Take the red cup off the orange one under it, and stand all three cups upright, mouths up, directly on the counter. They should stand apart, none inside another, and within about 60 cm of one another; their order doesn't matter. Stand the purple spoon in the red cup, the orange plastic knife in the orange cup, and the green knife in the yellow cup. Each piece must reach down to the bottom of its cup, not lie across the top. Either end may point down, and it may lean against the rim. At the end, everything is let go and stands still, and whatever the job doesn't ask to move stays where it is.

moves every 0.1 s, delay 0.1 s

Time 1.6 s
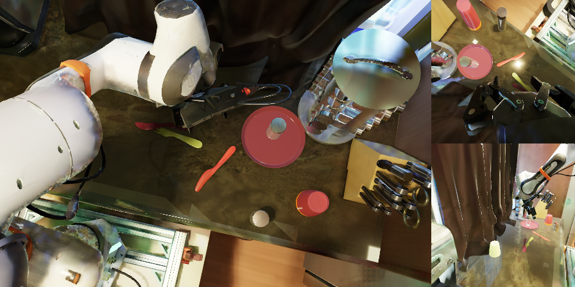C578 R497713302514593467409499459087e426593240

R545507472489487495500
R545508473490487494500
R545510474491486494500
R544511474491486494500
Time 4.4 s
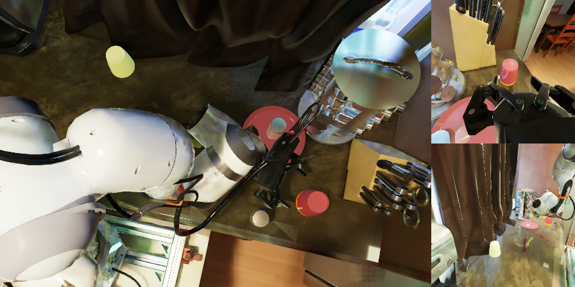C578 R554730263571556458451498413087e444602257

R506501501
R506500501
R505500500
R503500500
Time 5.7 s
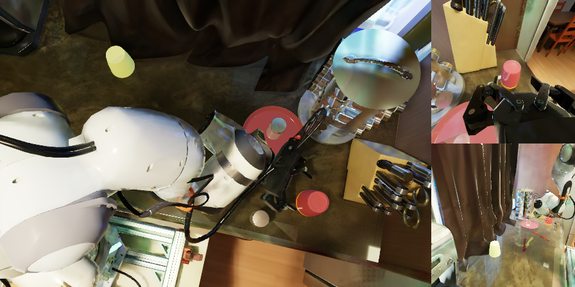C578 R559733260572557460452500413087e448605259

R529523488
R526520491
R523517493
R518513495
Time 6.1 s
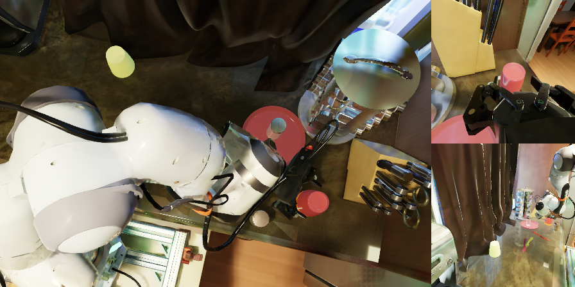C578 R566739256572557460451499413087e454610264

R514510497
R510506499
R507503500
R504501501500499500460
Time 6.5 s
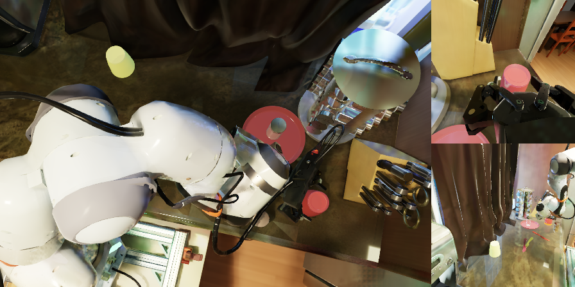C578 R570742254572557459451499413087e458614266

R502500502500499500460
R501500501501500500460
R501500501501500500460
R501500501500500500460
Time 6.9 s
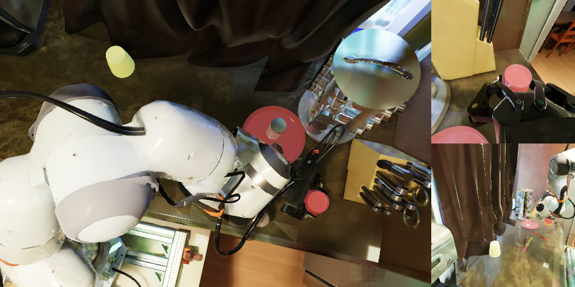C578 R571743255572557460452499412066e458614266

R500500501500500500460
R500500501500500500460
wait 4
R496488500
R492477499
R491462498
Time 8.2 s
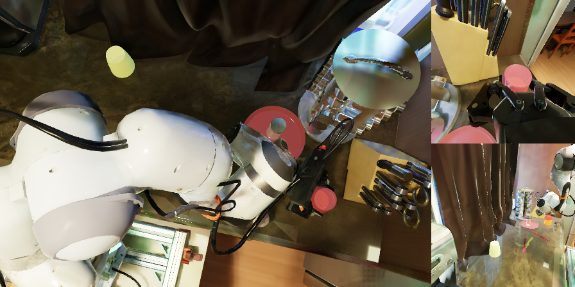C578 R573731256573556462453501412066e454609260

R470450503503502511490
R461466512505501514490
R455481519506500516490
R450497524507500517490
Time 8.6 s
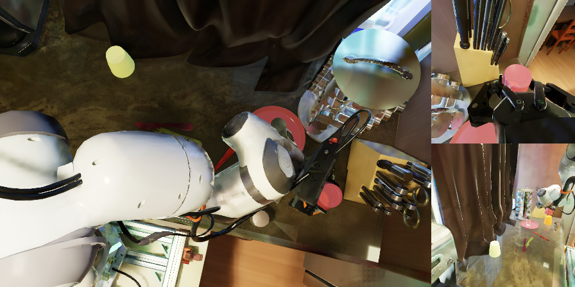C578 R568717259567565463451501413066e445600250

R449507527507500517490
R450511528507499517490
R451513528507499517490
R451512527508499517490
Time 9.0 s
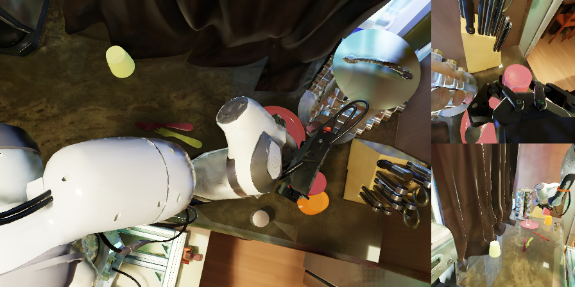C578 R557719268556576469450501413066e441598247

R450511526508499517490
R448511526508499517490
R447511526508499517490
R446511526508499517490
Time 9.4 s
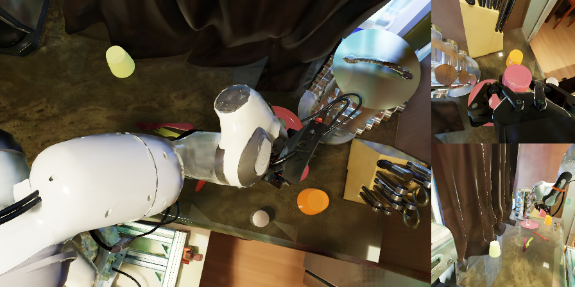C578 R548722277546585474450501414066e439597246

R446511525508499517490
R446510525508499518490
R445510524507498518490
R445510523507498518490
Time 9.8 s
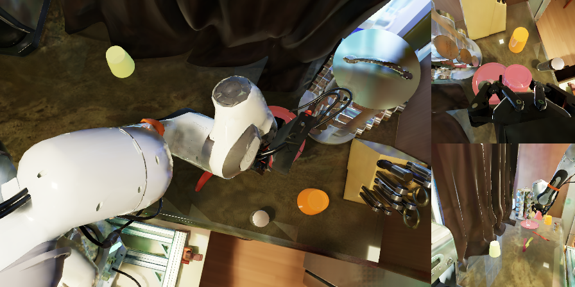C578 R537725286533593483449503414066e437596245

R444510523506498518490
R443510523506499518490
R443510523506499518490
R443510523507499518490
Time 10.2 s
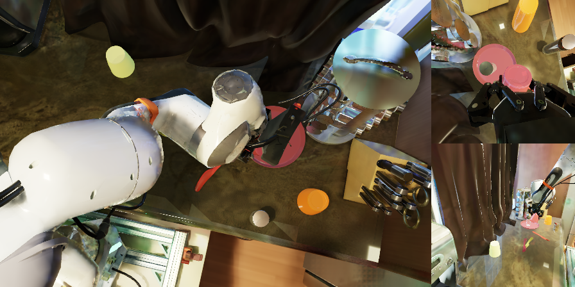C578 R526729295520598491449503414066e435596246

R443510523507498519490
R444510523507498519490
R444510523507498519490
R445510524507498518490
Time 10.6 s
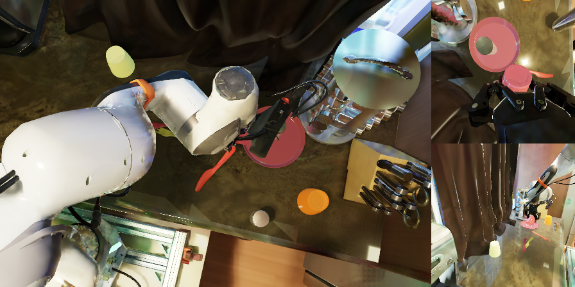C578 R514732304506600499448502414066e434596247

R445511525507498518490
R446513525507497518490
R446514525508497518490
R447514526508497518490
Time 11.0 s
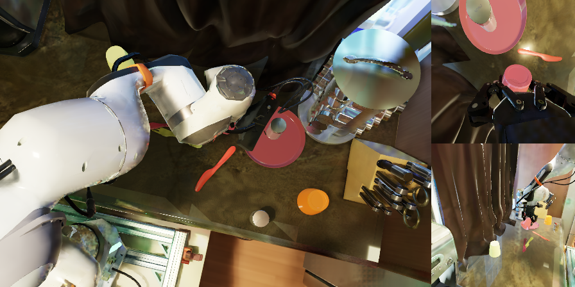C578 R501734312491599508448502415066e434596249

R448513527508498519490
R449513528508497519490
R450512529508497518490
R452512530508497518490
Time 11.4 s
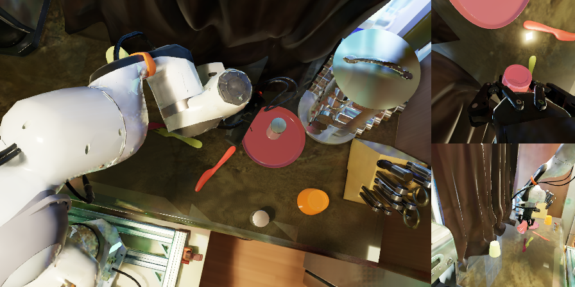C578 R489738320477596516448502415066e434597253

R452512531508497518490
R452513531509497518490
R455513530509498517490
R464510522507498514490
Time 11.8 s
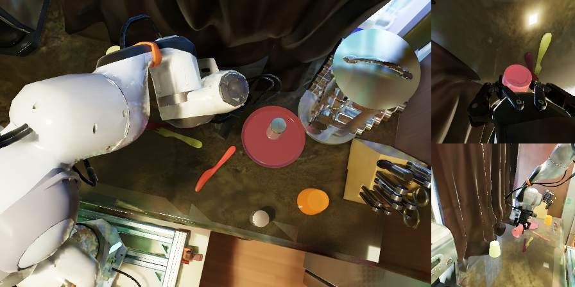C578 R477741329464590523448501415066e436599258

R469509519507498513490
R473507517506498512490
R474505516507498511490
R476505514506498510490
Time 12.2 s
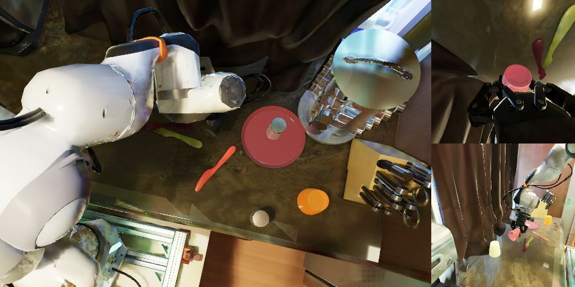C578 R470745335455585528447500415066e438602263

R480503511505498509490
R482503508505498509490
R485504507505498509490
R485505506506498509490
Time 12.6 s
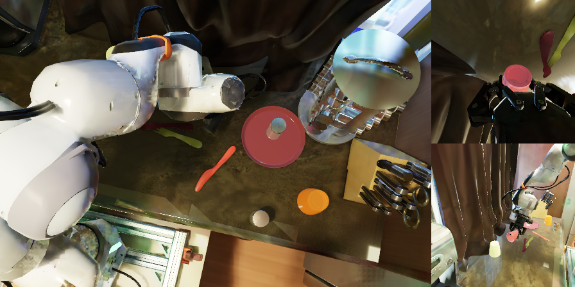C578 R467747337452582530447500415066e439604265

R486506506506498509490
R486506506506498510490
R486505506506498509490
R488503505505498507490
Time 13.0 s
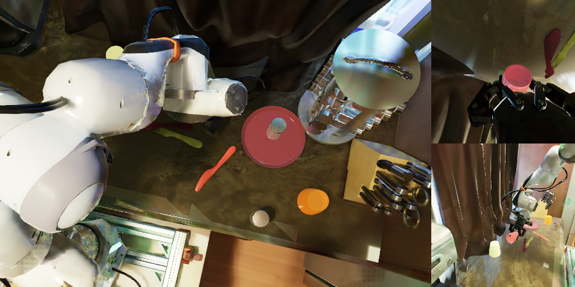C578 R466749337447578532447499415066e442606267

R488500505504498506490
R488497504504498505490
R488496504504498505490
R489495504504498504490
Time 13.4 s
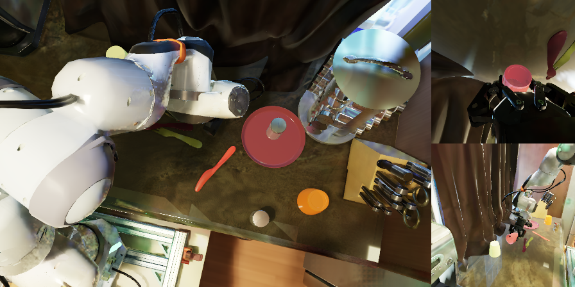C578 R465750338446578532448499415066e443607268

R489496503503498504490
R491497502502499504490
R494498501
R497499501
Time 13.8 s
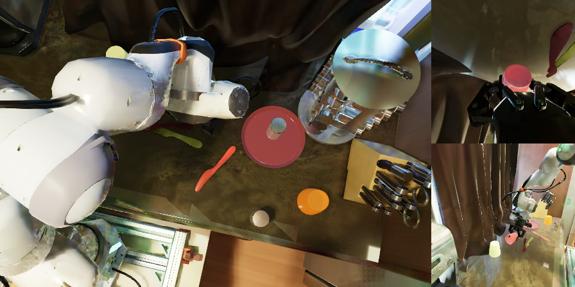C578 R463749339443575534449500414066e443607268

hold
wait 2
R500505500500500499490
R500510500
R500510500499500498522
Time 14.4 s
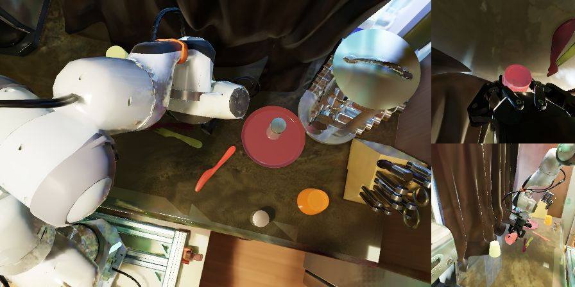C578 R462750339442574534449500414066e443607269

R500508500499500498522
R501505501499500498522
R501503501499500498515
R501502501500500498506
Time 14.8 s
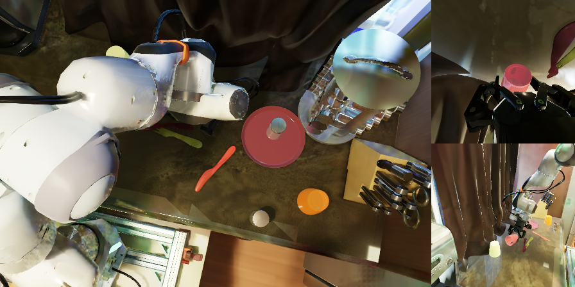C578 R462751339442574534449499414085e444608269

R501503501
R501503501
R501503501
R501503500
R501502500
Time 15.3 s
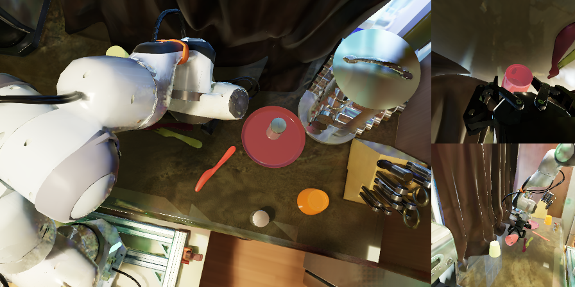C578 R462751339442574534449500414088e444608269

hold
hold
R500500499495500493500
R500499499491500486500
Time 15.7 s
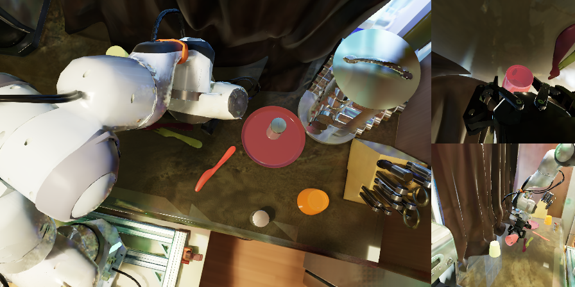C578 R463752339444576534449501414088e442608270

R497497498487500481500
R494492496485500478500
R493488494485501477500
R495486492486501477500
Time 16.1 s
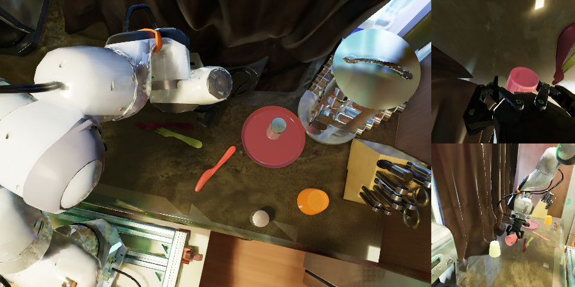C578 R464754341459588524450500413088e438606271

R498487490486502478500
R500488488486502478500
R501489488486503477500
R501491489486503477500
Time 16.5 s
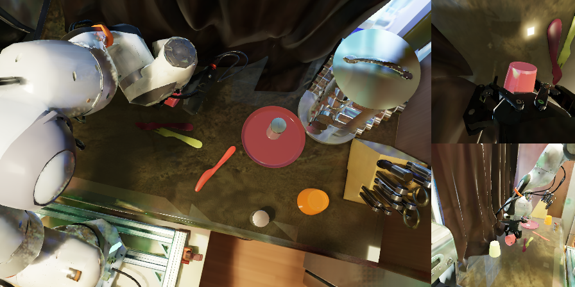C578 R463753341484598508451500413088e429603270

R500491491487503477500
R500492492487503477500
R501492492488503477500
R503494491487504477500
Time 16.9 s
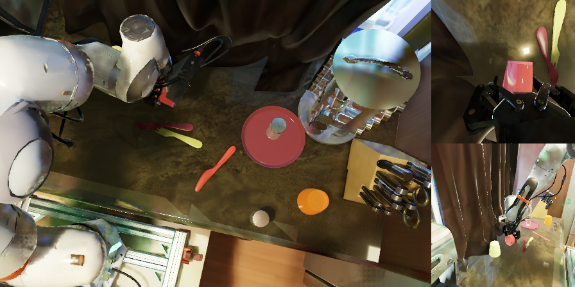C578 R462752341505600497452500412088e422603270

R504496490486504477500
R507497490484504476500
R511497494484504474500
R513496496484504473500
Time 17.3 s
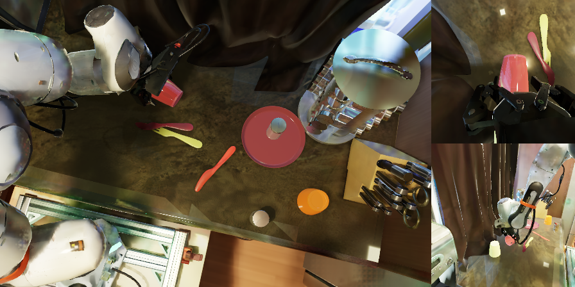C578 R460751339526596485452500412088e415604272

R515496498486503474500
R516495499487503475500
R517494499489503479500
R517493499491503482500
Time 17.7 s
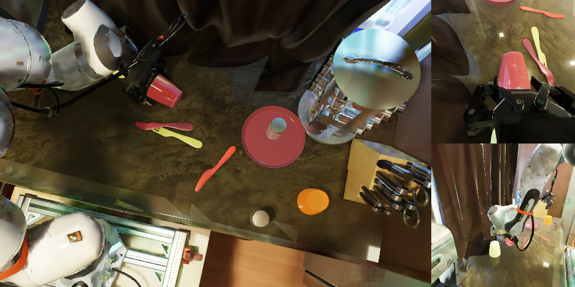C578 R459752338546585473451498413088e407609279

R517491499494503486500
R517490499496503489500
R516489498498503491460
R514489498498503493460
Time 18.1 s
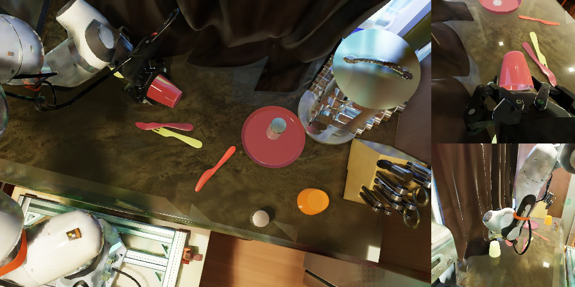C578 R460753339551580469451498413087e403612282

R513489497498503493460
R512489497498503494460
R510491498499502495460
R506494498500501497460
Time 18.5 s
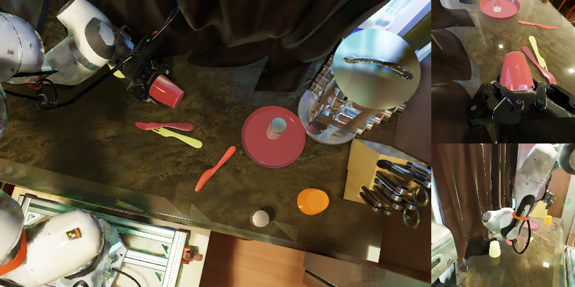C578 R463751338554578467450499414075e403612282

R502497499
R500499499
hold
hold
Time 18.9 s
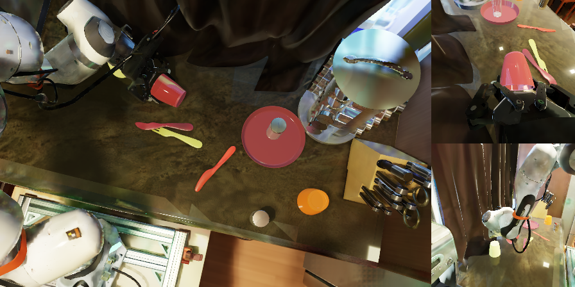C578 R464750338555576467449500414075e403612282

R497492499502500504490
R495483499505501509490
R486480497509501516490
R476479494512501522490
R467483490515500527490
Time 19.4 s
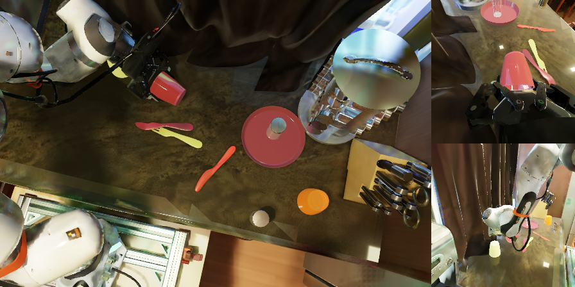C578 R463747339552579469448501415075e405609279

R462487488517500530490
R458491488518500530490
R456492489518500530490
R455493490519499529490
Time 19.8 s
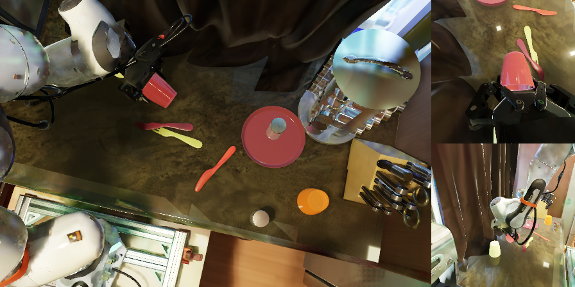C578 R454744337528594481445499416075e413601267

R456493491519499528490
R458493492520499527490
R460493492520499527490
R463492493520499525490
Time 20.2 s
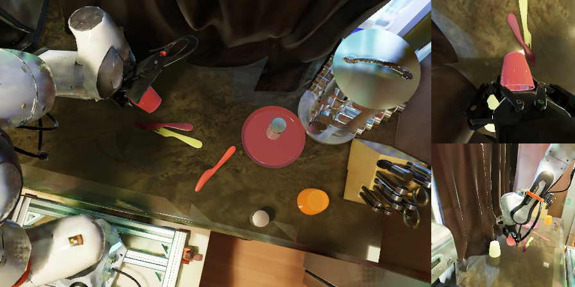C578 R443744335505600493445497417075e417597258

R466492494520500524490
R468491494521500522490
R470491494521500521490
R472492494521500520490
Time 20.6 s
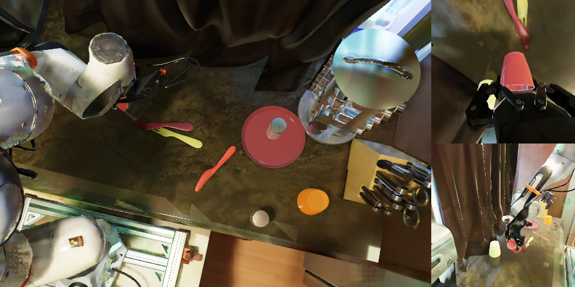C578 R431744333478597509444495417075e419595253

R474492494520501519490
R482493495515500513490
R484494494513500512490
R486494494512500511490
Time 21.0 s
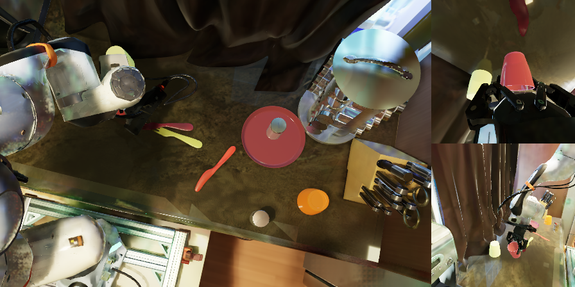C578 R422743332460589524444497417075e419594251

R487495494512500511490
R492496494510501509490
R495498495510501508490
R498500496509501508490
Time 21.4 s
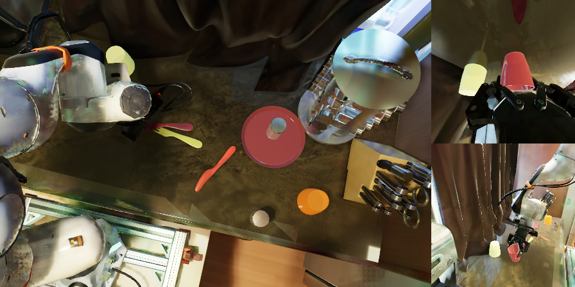C578 R416742331450581531444497417075e420594251

R500502496509501508490
R502505496509502507490
R503507496509502507490
R505507496507502504490
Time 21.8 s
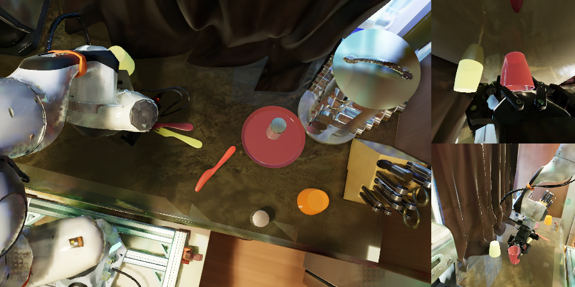C578 R412742331442572537444497417075e420595252

R508506496505502501490
R509504497503502499490
R509504497502501498490
R509504497
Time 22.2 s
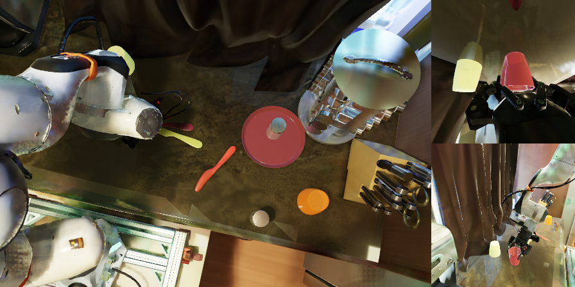C578 R412742331440570539444498417075e420595254

R509504497
R509504497
R507504496
R505504496
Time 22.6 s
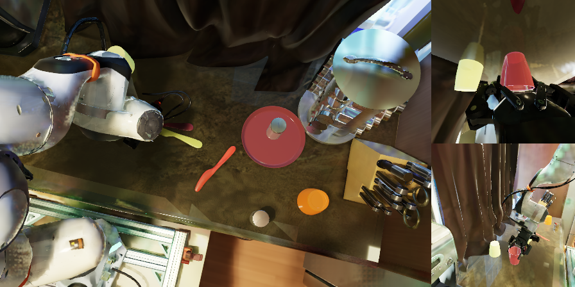C578 R414742331440569541444500417075e420595254

R503504497
R502504497
R502504497
R502504497
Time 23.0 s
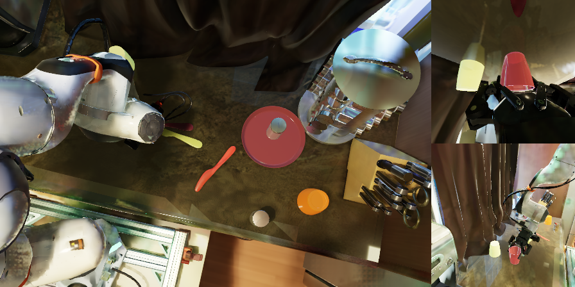C578 R414743331441569541443500418075e421595254

R502504497
R502504497
R501504497
R501504497
R501504497
R501504497
R501504497
R501504497499500499514
R501504497499500499513
R501504497499500499513
R500502499499500500507
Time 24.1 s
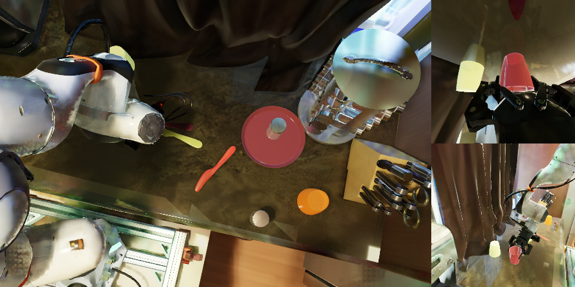C578 R414744330441570540443500418084e421595254

R499496505
R498492508
R498491508
R498492507
